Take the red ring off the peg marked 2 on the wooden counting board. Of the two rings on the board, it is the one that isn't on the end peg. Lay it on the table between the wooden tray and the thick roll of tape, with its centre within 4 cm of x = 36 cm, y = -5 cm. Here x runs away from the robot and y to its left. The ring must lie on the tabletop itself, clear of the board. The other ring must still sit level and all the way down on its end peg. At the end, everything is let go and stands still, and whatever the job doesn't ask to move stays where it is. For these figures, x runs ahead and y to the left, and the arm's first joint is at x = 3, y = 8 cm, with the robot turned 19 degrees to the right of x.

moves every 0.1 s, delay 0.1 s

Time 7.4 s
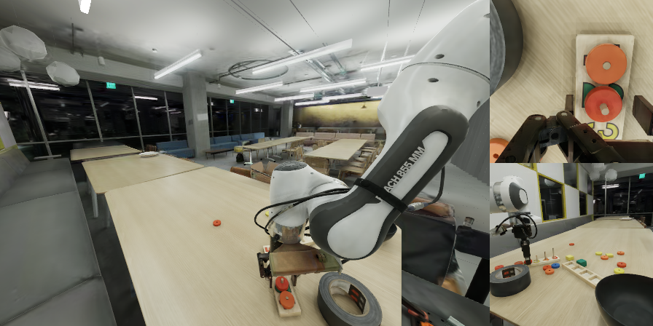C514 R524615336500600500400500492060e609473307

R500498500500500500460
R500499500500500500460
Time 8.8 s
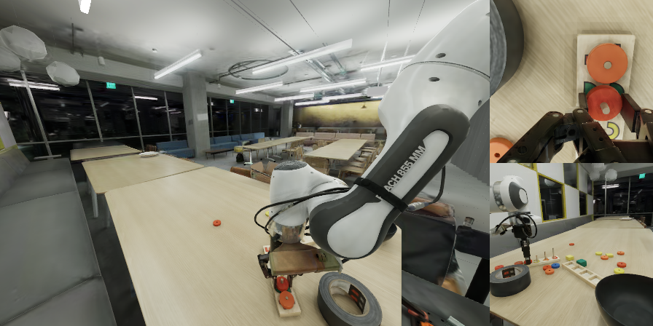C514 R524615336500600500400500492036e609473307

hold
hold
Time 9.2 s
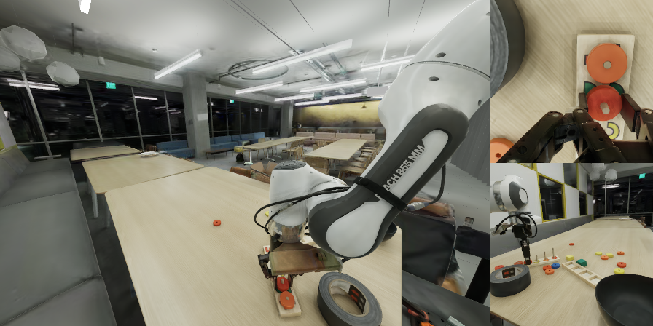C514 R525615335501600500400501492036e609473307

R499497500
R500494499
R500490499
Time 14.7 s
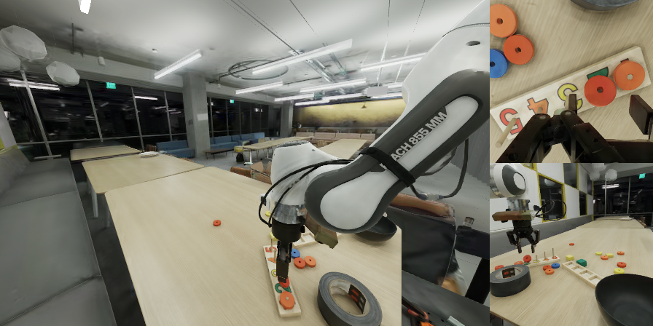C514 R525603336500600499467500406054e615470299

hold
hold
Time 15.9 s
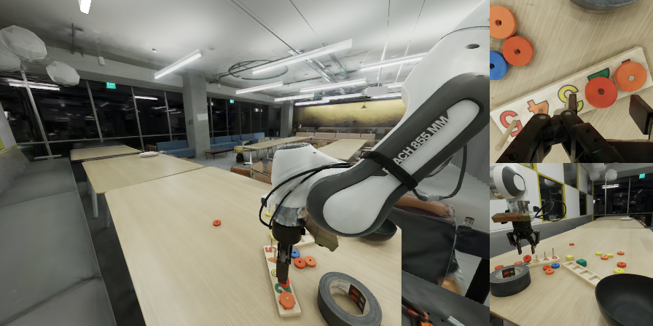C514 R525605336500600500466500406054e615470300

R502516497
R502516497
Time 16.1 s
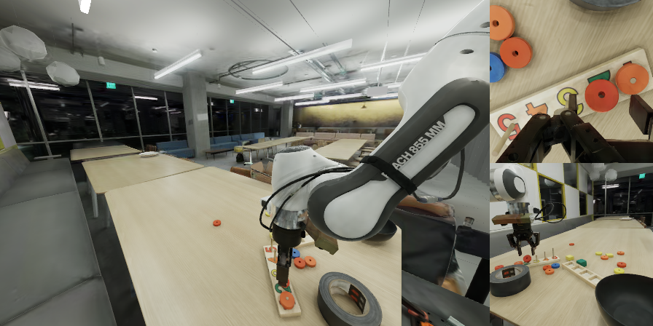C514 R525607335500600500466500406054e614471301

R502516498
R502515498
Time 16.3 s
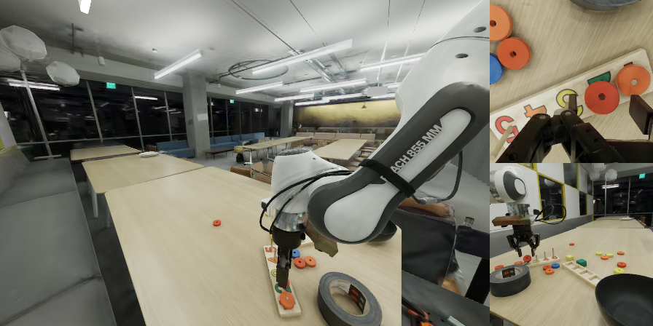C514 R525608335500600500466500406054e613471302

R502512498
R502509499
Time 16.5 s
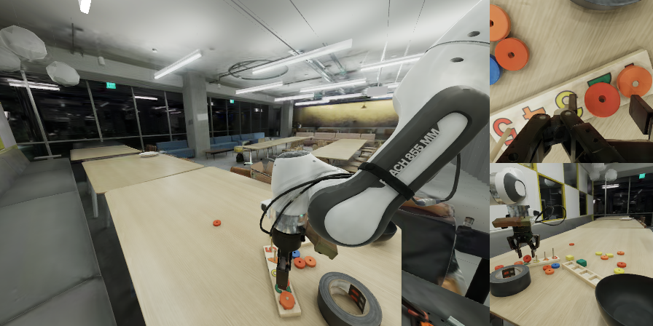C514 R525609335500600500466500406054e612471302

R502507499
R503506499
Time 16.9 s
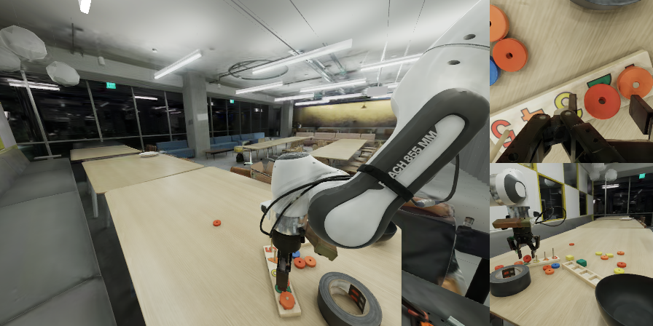C514 R525610335500600500466500406054e612471303

R502505500
R501503500
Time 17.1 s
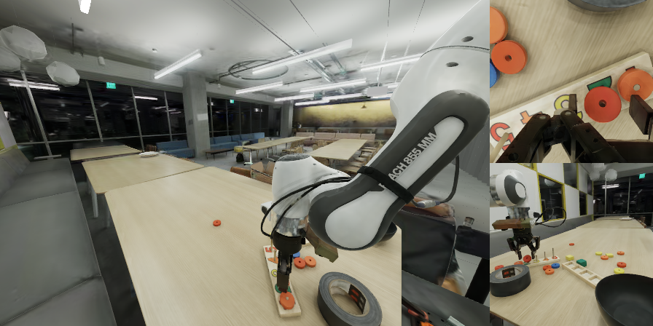C514 R526611335500600500466500406054e612471303

hold
hold
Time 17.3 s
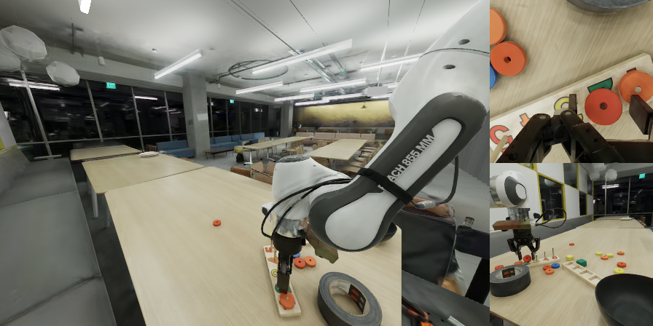C514 R526611335500600500466500406054e611471303

hold
hold
R500499500500500500460
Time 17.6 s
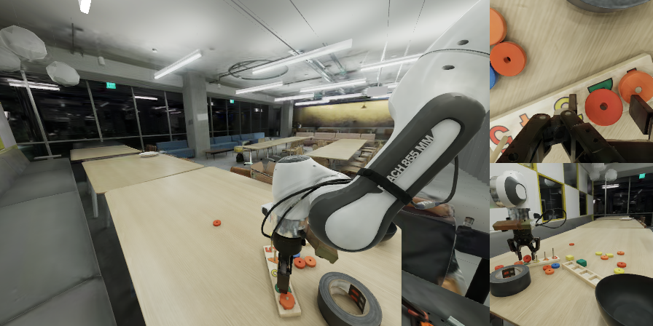C514 R526611335500600500466500406054e611471303

R500499500500500500460
R500499500500500500460
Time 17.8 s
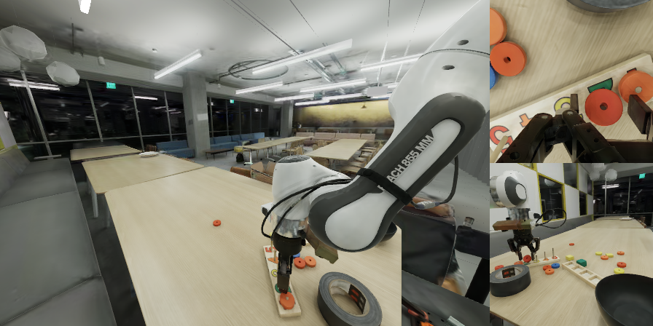C514 R526611335500600500466500406041e611471303

R500499500500500500460
R500499500500500500463
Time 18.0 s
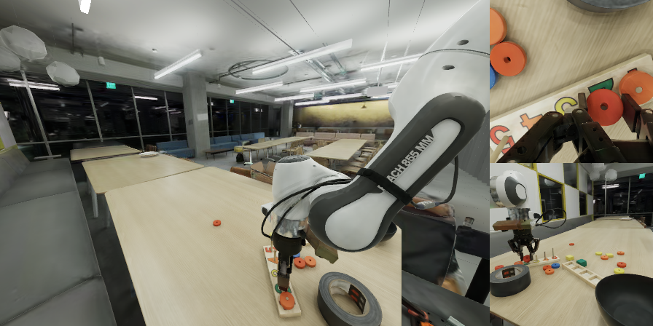C514 R526611335500600500466500406036e611471303

R500499500500500500463
R500499500500500500464
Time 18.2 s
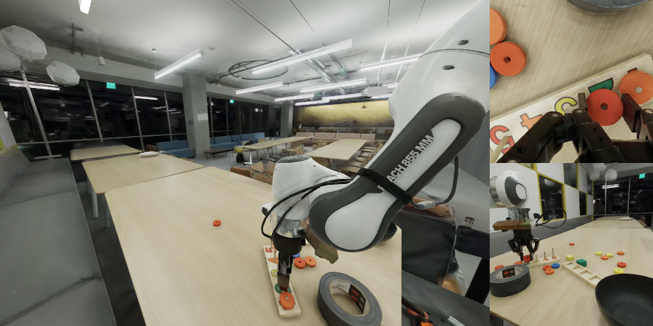C514 R526611335500600500466500406036e611471303

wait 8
R500496500
R501493499
R502488499
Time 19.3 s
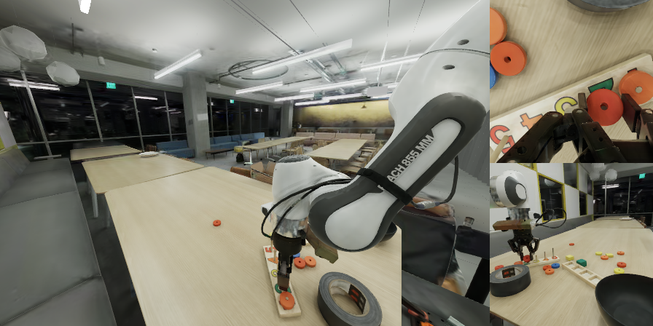C514 R525611335500600500466500406036e612471303

R503485498
R506480497
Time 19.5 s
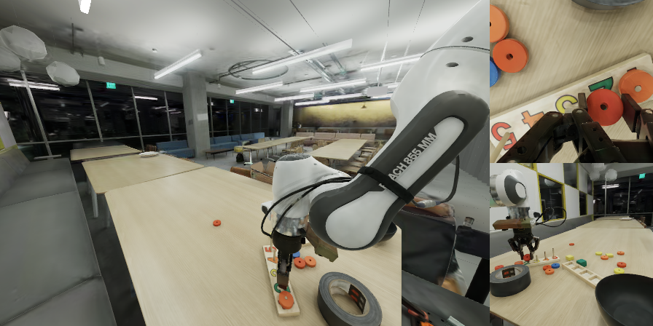C514 R525609336499600501466501406036e613471302

R508477495
R510476495
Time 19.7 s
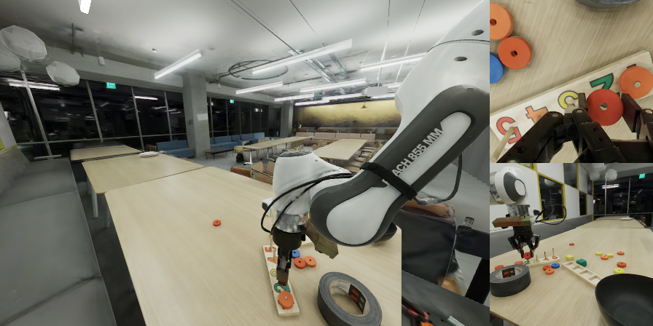C514 R525606336499600502465501406036e614470301

R510476494498499498490
R509483494497498498490
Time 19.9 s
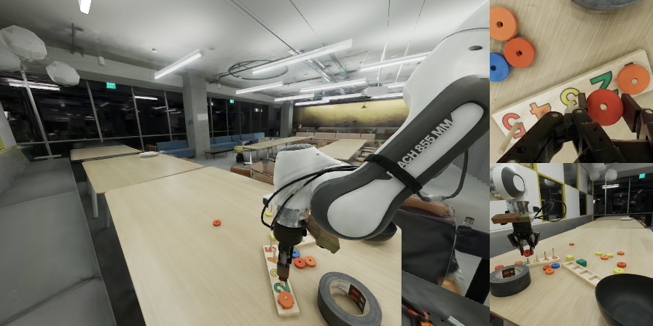C514 R526603336499600502464502407036e616470298

R508490494497498499490
R506496494497498499490
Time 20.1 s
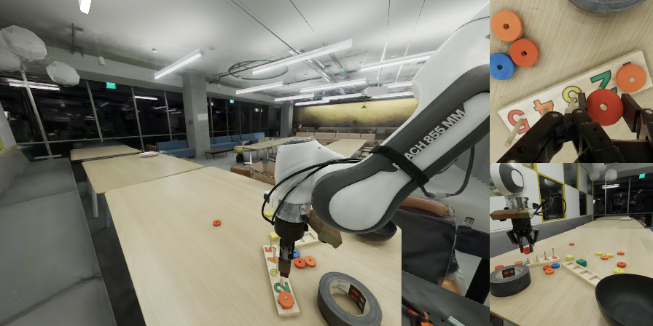C514 R526600336499600502465502406036e618469297

R506500494497498499490
R506501493497499498490
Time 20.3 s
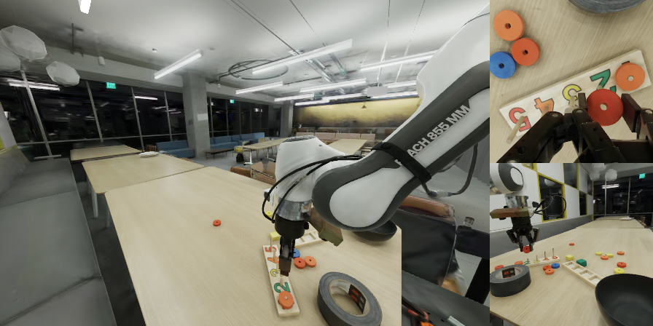C514 R526600336499600502465502406036e618469296

R506501494497499498490
R504500495497499499490
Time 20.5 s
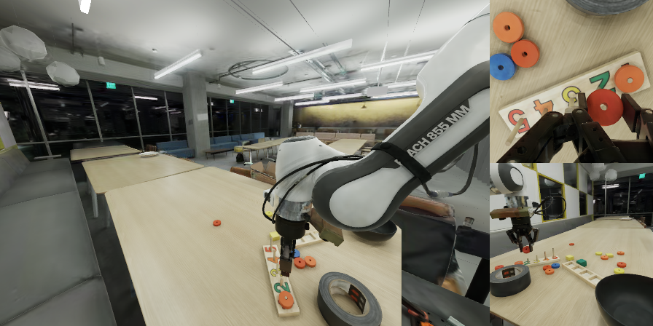C514 R527601336500600501465501406036e618469296

R502499497
R501499498
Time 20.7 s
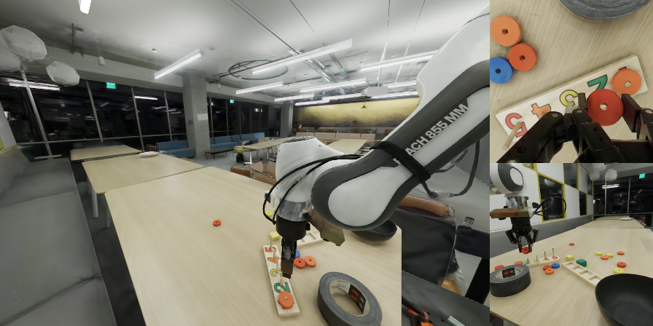C514 R527601335500600499466500406036e618469296

hold
hold
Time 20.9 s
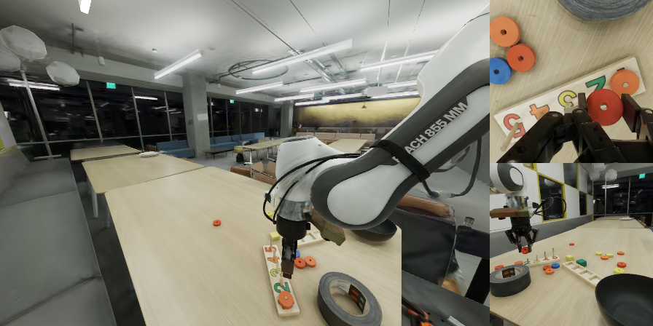C514 R528600335500600499466499406036e619469296

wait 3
R511500505499500497490
R522500509498500495490
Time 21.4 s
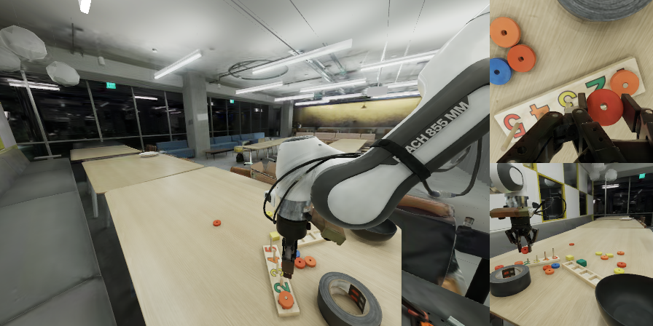C514 R528600335501600499466499406036e619469296

R534499515498500493490
R541498519498500492490
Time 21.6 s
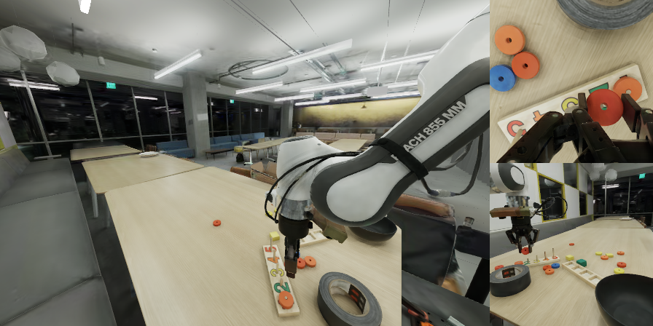C514 R532601336505600497466499406036e620469296

R540498519498500493490
R542498520498500493490
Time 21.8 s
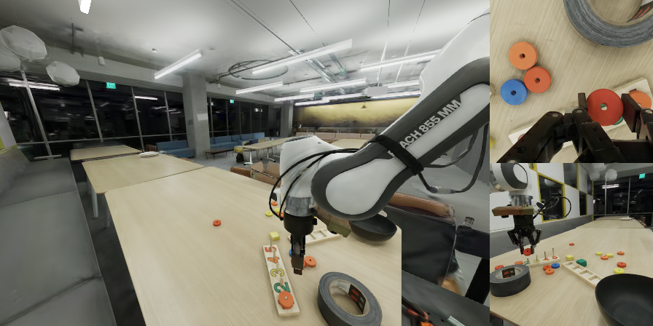C514 R538600338509600496466499406036e621468295

R543498521498500492490
R544499521499500492490
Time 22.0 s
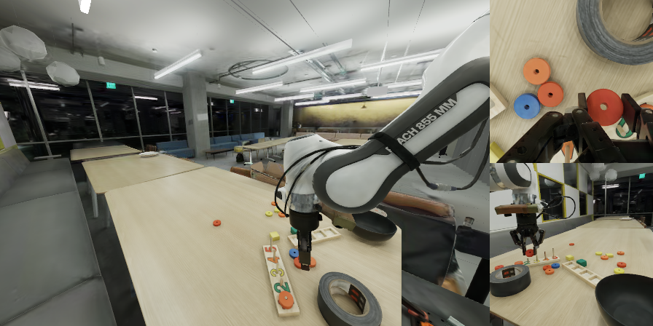C514 R544600341512599493466498406036e623468295

R545500523499499492490
R547501524500499491490
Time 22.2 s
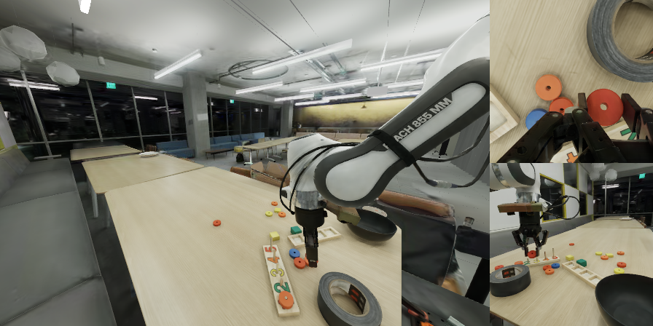C514 R550600343515598491465497406036e624468294

R547502525500499491490
R546508525500499491490
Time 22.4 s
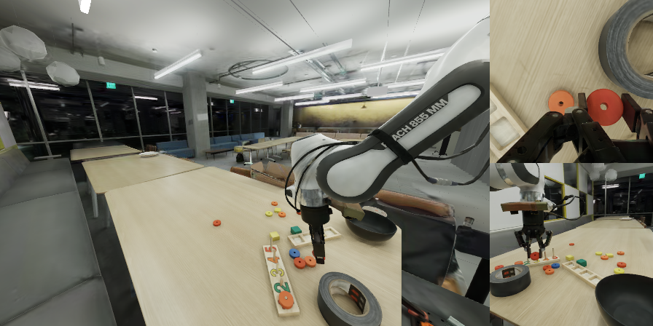C514 R557600346519598490465497406036e625468294

R546514525500499490490
R543517523499498491490
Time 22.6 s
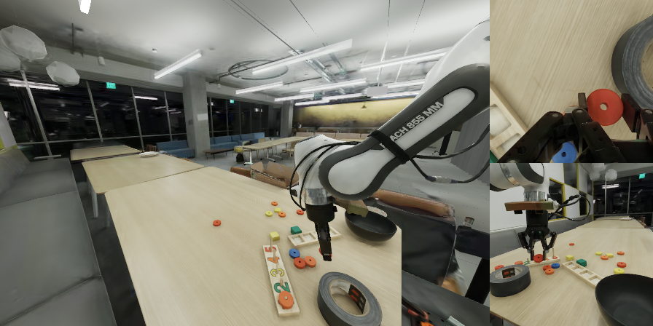C514 R563601348523597489465498406036e625468295

R533523519499498491490
R523527516499498492490
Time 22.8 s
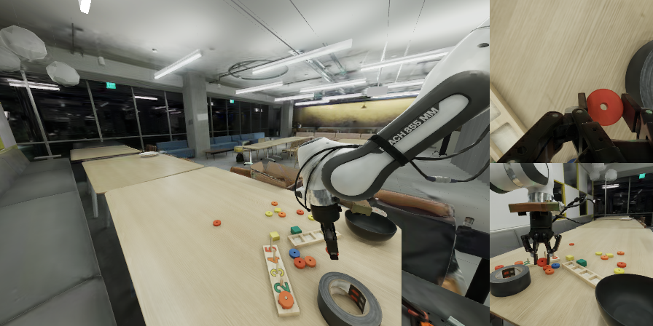C514 R569603350526596488465498406036e625468296

R514528513500499493490
R508524512500499495490
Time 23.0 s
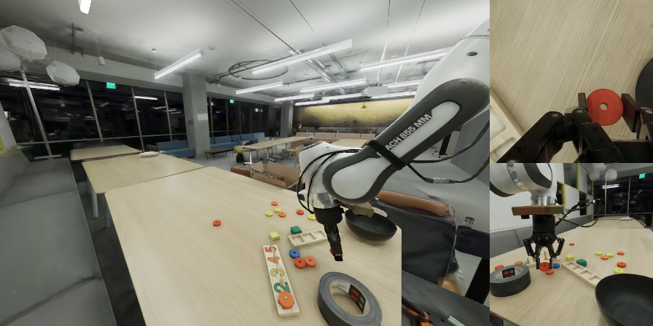C514 R572606351530595487466497406036e624468298

R502522513501500496490
R498520514503500498490
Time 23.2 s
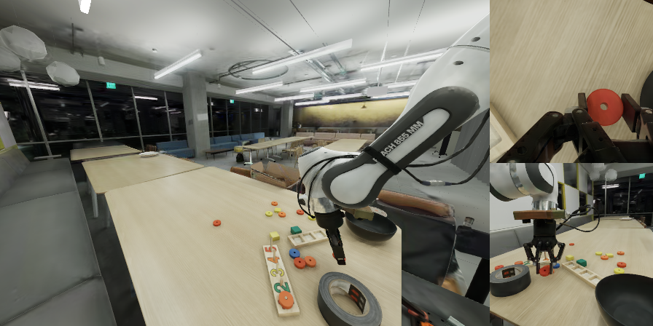C514 R574609350532594485466496406036e622469300

R496518515504500499490
R495518515504500499490
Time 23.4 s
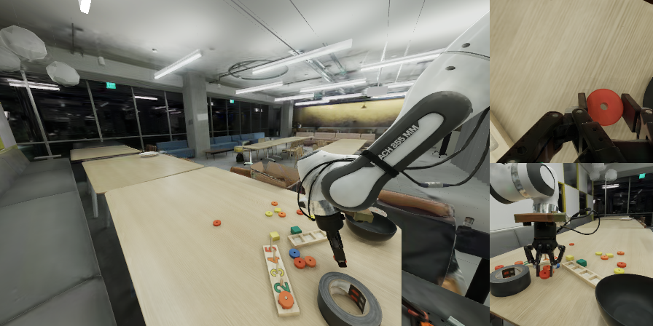C514 R574611350532593485467496406036e621469302

R495515515504501499490
R495515514504501500490
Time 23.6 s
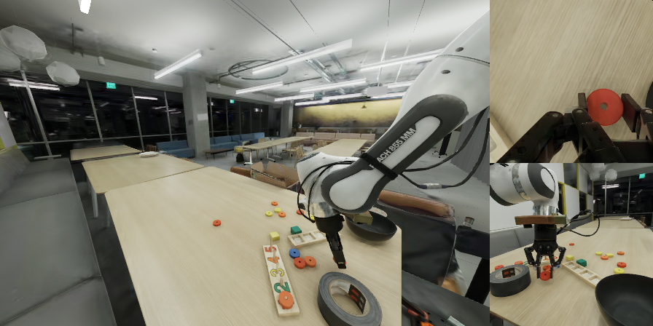C514 R574612350533593485467496406036e621469303

R495516514504501500490
R496517514504501500490
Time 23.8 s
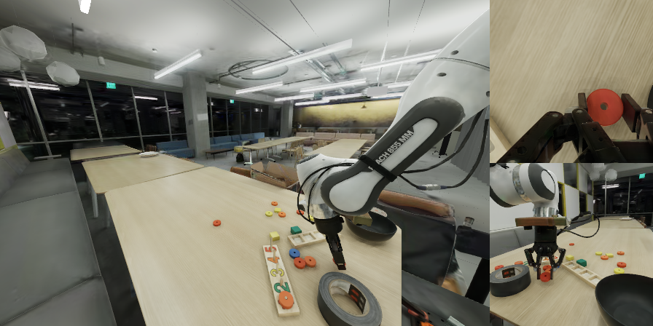C514 R574613350532593485467496406036e620469303

R496515514504501499490
R496512514504501499490
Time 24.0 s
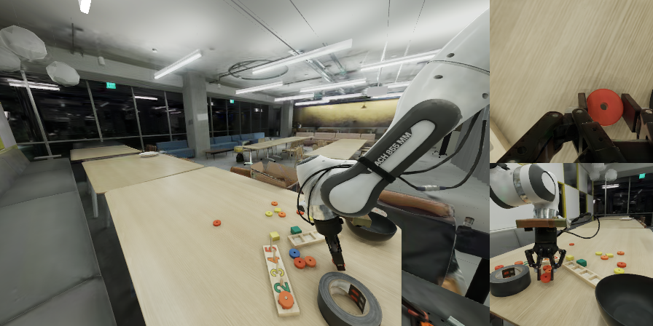C514 R574614350532593485467496406036e620470304

R496510513504501500490
R495508514504501500490
